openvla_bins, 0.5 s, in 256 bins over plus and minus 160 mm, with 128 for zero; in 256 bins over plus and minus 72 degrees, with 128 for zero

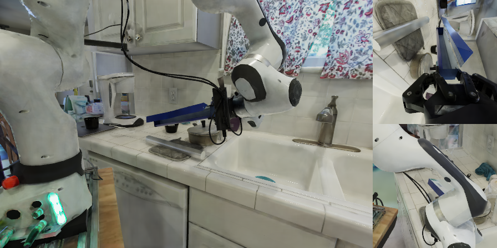R 98 -47 750, -49 9 87, -12 -99 3, 45. Camera 306, 2 -97 -24

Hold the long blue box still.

82 110 175 79 132 151 15
